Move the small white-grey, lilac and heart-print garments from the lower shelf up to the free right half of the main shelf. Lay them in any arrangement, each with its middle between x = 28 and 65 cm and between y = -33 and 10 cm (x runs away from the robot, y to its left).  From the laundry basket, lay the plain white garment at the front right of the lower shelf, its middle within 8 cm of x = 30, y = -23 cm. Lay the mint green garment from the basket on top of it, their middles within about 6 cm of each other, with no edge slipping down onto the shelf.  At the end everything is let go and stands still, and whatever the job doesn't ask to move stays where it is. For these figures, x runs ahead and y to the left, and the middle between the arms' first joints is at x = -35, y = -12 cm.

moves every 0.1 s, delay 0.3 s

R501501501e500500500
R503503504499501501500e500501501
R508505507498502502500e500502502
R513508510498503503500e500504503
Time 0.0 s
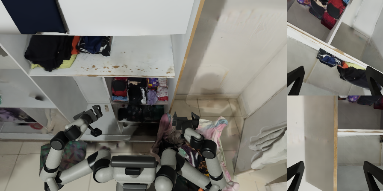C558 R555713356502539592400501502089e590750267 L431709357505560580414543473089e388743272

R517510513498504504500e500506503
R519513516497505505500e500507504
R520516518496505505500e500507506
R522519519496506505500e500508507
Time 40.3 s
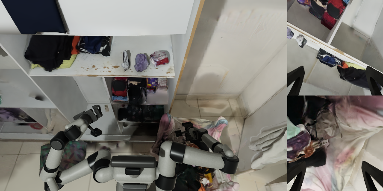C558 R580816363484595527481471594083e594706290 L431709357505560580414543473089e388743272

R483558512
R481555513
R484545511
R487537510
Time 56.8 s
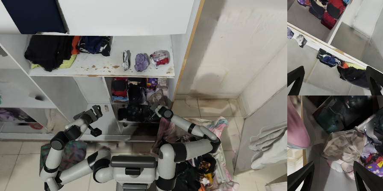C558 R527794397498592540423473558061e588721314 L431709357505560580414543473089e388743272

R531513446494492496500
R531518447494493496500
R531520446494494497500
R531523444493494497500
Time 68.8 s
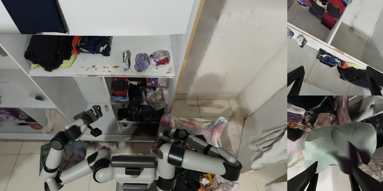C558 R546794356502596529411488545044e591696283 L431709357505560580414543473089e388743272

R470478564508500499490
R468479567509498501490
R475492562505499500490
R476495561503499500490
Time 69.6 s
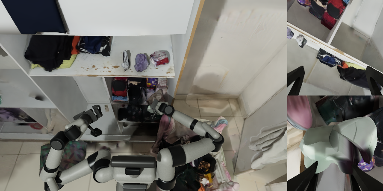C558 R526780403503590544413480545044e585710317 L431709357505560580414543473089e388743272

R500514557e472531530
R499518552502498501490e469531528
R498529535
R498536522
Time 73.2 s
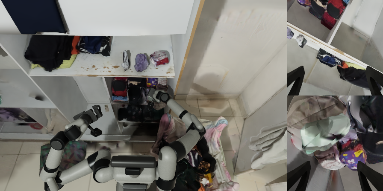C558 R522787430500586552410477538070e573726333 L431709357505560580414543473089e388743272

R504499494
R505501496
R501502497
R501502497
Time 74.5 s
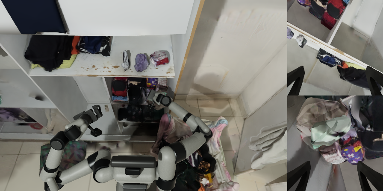C558 R523781423502585553410478538070e579722327 L431709357505560580414543473089e388743272

hold
hold
hold
hold
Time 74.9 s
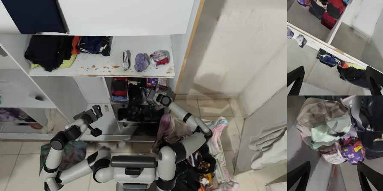C558 R523781423502585553410478538070e579722327 L431709357505560580414543473089e388743272

hold
hold
hold
hold
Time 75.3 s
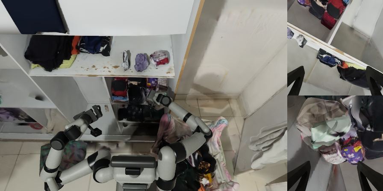C558 R523781423502585553410478538070e579722327 L431709357505560580414543473089e388743272

done
